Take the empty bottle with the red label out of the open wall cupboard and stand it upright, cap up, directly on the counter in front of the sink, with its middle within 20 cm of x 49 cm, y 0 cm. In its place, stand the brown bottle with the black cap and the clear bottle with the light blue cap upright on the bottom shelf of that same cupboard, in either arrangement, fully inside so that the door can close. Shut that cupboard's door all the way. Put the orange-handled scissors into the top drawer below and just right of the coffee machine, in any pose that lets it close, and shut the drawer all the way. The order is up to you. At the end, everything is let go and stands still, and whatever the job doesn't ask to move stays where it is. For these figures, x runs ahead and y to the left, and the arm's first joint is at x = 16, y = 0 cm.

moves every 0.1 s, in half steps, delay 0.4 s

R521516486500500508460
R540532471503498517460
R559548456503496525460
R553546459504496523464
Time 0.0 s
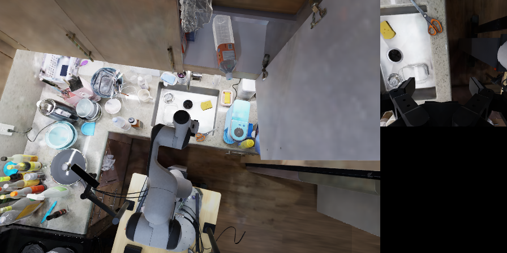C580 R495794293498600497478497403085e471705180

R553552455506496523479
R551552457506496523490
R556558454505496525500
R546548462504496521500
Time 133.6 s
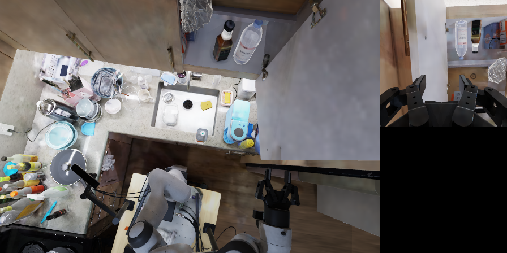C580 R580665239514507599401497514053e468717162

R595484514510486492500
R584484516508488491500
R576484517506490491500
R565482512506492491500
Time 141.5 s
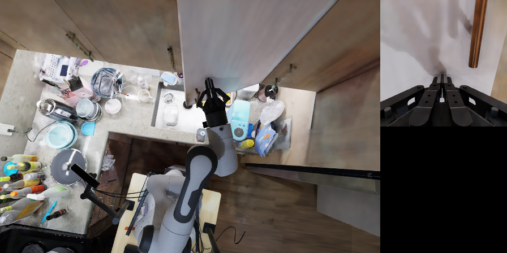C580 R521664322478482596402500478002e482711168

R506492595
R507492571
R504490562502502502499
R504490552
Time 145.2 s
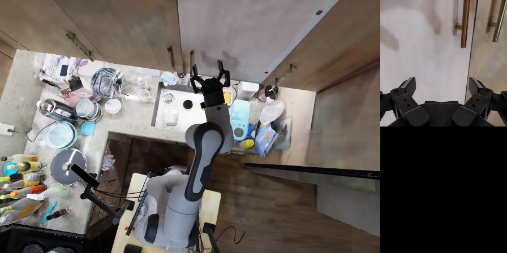C580 R520665336478476595403499477085e488706178

R477528449494498499500
R477526449494498499500
R477526449494498499500
R478526453494498499500
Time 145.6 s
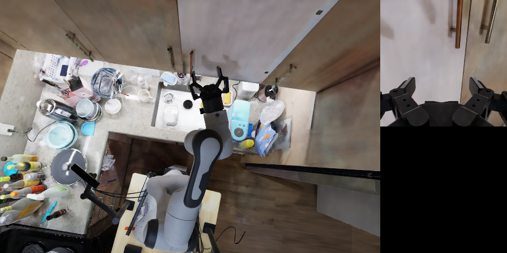C580 R519667332478476595403500477085e487708173

R479524459494498499500
R480524466494498501500
R481522470494498501500
R481522472494498501500
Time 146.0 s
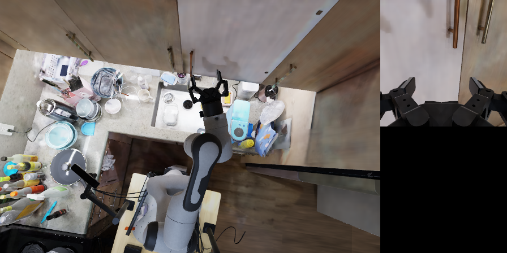C580 R519667329478476595403501477085e487710171

R481522472494498499500
R483518472
R488514477
R492508486
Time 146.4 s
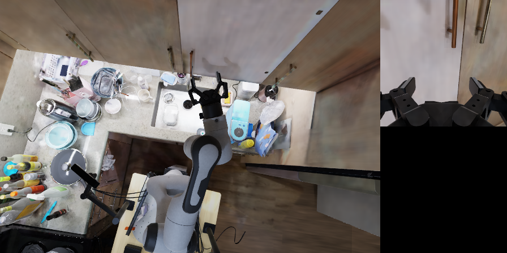C580 R518668328478477595403500477085e486711169

R497504495
R501502504
R502498509
R502498511
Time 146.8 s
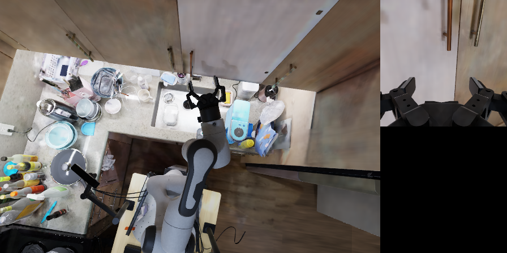C580 R516670324478479595403500477085e485712167

R502496509
R502496509
R504496509
R504496509
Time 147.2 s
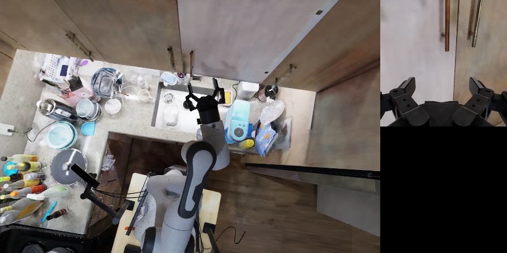C580 R516671323477479595403500476085e484713166

R504496509
R506496509
R506496509
R505496507
R503496505
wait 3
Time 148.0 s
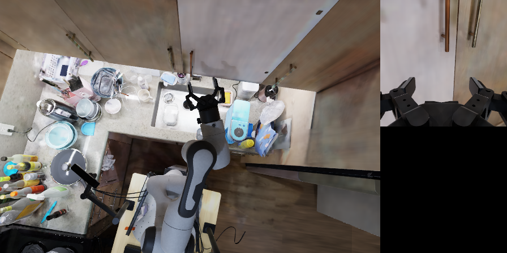C580 R516671324477479595403500477085e484713166

hold
hold
hold
hold
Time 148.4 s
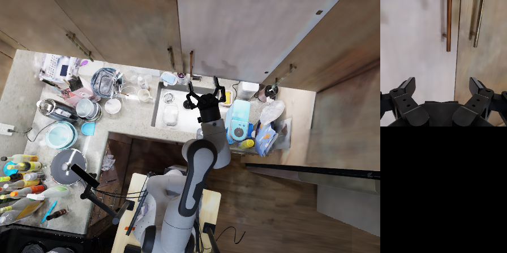C580 R517670325477479595403500477085e484712167

hold
hold
hold
hold
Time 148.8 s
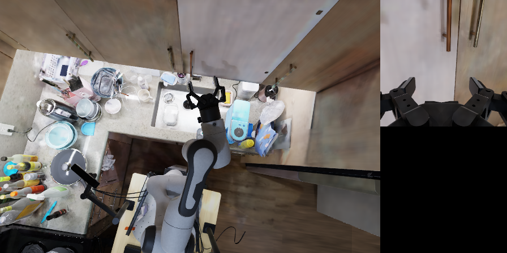C580 R517670325477479595403500477085e484712167

hold
hold
hold
hold
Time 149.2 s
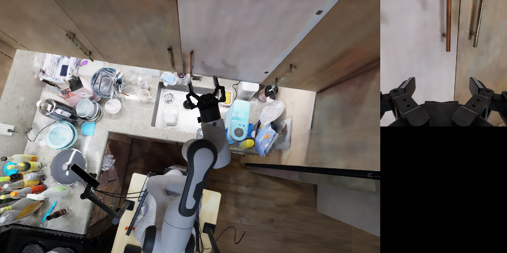C580 R516670325477479595403500476085e485712167

done
